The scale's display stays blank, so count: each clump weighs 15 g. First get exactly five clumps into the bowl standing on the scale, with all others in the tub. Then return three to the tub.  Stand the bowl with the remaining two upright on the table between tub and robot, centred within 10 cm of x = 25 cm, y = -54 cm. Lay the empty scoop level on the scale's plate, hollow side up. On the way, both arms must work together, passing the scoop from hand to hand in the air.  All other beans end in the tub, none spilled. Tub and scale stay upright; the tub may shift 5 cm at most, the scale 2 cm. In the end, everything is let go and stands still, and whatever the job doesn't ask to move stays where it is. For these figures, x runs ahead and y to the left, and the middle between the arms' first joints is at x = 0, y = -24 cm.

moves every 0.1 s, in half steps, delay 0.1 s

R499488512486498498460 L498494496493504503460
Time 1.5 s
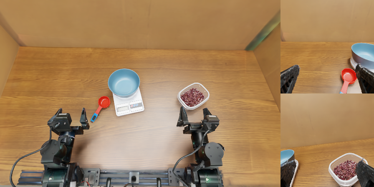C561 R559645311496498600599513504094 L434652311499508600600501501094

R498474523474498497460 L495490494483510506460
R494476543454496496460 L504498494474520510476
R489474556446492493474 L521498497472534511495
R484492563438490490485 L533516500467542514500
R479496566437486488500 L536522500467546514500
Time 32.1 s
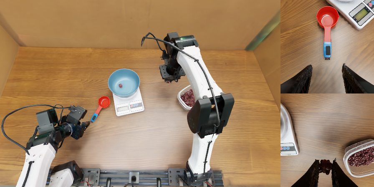C561 R535658354495599509597502523017 L438679307532578554587498450051

R339512553522466509500
R338510552526468512500
R339508549528470513500
R350544535521474512500
R361578525513476509500
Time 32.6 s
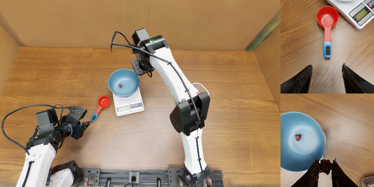C561 R502654364483594529589502545017 L438679307532578554587498450051

R389618514504482505500
R413648504497486499500
R445654496494490496500
R461644492494492496500
R489618496492498497500
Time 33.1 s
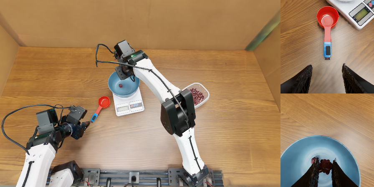C561 R483668369472588539584502555017 L438679307532578554587498450051

R510598502491502495500
R512576501491502495514
R505562497491500495514
R505556497491500495508
R504554498491500495500
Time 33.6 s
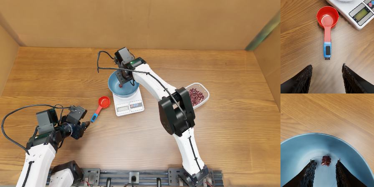C561 R482676369472588539583502555030 L438679307532578554587498450051

R504554498491500495500
R504552498491500495500
R501472502501500502500
R497390504510500506500
R507348497511502508500
R511310499516502510500
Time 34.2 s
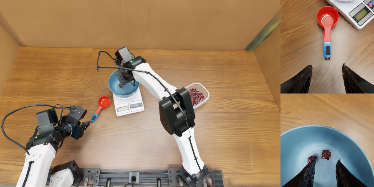C561 R484673367474590535583502555030 L438679307532578554587498450051

R557348484504510503500
R596406478491516495500
R633486467473522486500
R644532462463526483500
R645542456461528483500
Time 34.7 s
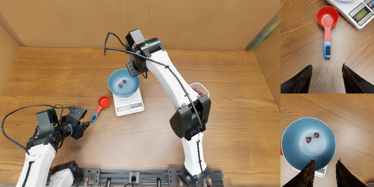C561 R502651360482594530589502546030 L438679307532578554587498450051

R643534455463530487500
R644522457469532491500
R646512458472534493500
R645512456476538496500
R644516457479538497500
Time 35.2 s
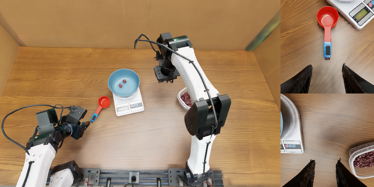C561 R535657351496600507597502523030 L438679307532578554587498450051

R632528461481538498500
R622540468485536501500
R597572471479530502500
R579600475474524501500
R549590481479516502500
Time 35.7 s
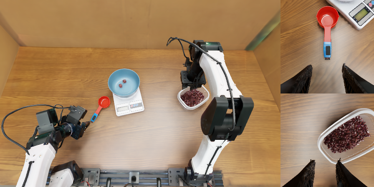C561 R563664343498600496600502497030 L438679307532578554587498450051

R531578485481510502500
R514556489486506503500
R506540495489504501500
R501534497490502503500
R499532498490500503500
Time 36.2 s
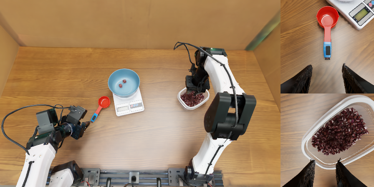C561 R569671341497600491600502490030 L438679307532578554587498450051

R499532498490500503500
R499532498490500503500
R499532498490502503500
R499532498490502503500
R499526498492502502500
R500520500
R500518500
R497518499
R497518499
R498518501
R498520501
R498518501
R497518499
R498518501
R497518499
R498520501
R498518501
R498518501
R498518501
R498518501
R498518501
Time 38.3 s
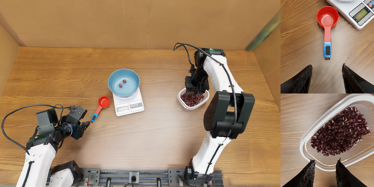C561 R569673341497599489600502490030 L438679307532578554587498450051

R498516501
R498510501
R500510500
R504486513513488500500
R511462528529474499500
R520502537526452499500
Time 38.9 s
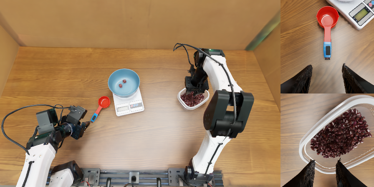C561 R569674343497600491600502493030 L438679307532578554587498450051

R525544541521436498500
R523566533513434496500
R519568522508438494500
R511562508505456496500
R504560498501472497500
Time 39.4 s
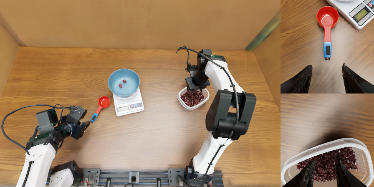C561 R574680352499600509597498526030 L438679307532578554587498450051

R500552491497484499500
R497546493498492501500
R496534495
R493526495
R492520497496496502495
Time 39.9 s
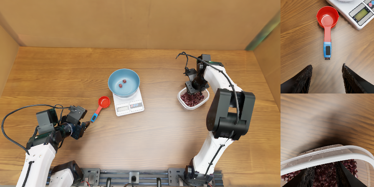C561 R575686352501599511594496534030 L438679307532578554587498450051

R492520497496498502495
R492520497497498504494
R491518495497498504494
R491518495496498502494
R491518495496498502494
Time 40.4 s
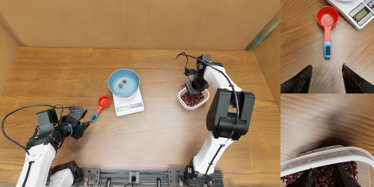C561 R575687352501599511594495534020 L438679307532578554587498450051

R492516497496498502494
R491516495496498502494
R492516497496498502495
R493516495496498502495
R494516496496498502495
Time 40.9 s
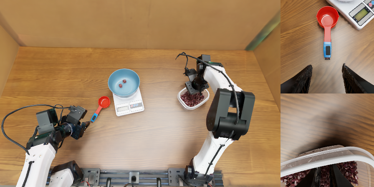C561 R575687352501599511594495534009 L438679307532578554587498450051

R493516495496498502495
R491516495
R491516495
R494516496
R494516496
R495482498495500503500
R497448499491500504500
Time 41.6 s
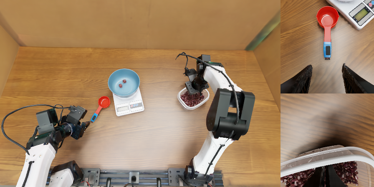C561 R575687352501599511594496534000 L438679307532578554587498450051

R493410499491518504500
R488388508495534504500
R450404502495544504500
R412422507497544504500
R394450507499536503500
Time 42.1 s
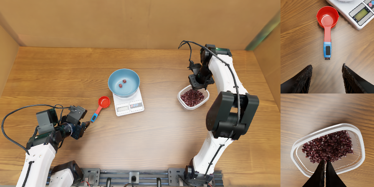C561 R572670347499600499598501521000 L438679307532578554587498450051

R396468510502530504500
R428484508501524502500
R448490507501520502500
R477506502499516503500
R499524494495514503500
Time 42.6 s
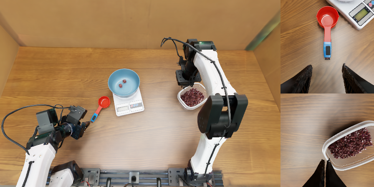C561 R557664347499600499600501508000 L438679307532578554587498450051

R503524492492510502500
R499520494494508501500
R499514498496506502500
R499514498496504502500
R499514498
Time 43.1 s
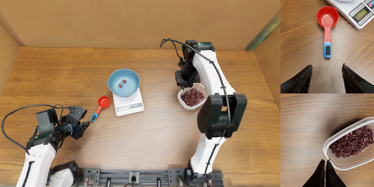C561 R557665347499600498600501505000 L438679307532578554587498450051

R498514496
R496514497
R497512499
R497510499
R497510499
R498510501
R497510499
R497510499
R497510499
R497510499
R497510499
R497510499
R498510501
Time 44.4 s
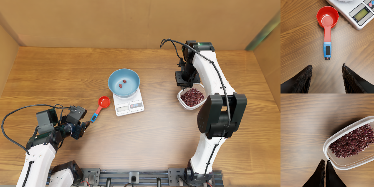C561 R557666346499600497600501504000 L438679307532578554587498450051

R498508501
R498506501
hold
hold
R516514492496506500528
R533524486491510500528
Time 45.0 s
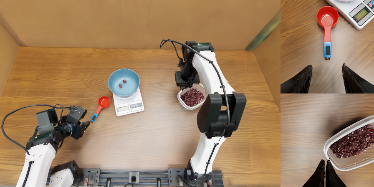C561 R557667346498600496600502503006 L438679307532578554587498450051

R553536477489516501516
R563540474489518501500
R550532476491516500500
R536522483494512501500
R516510492
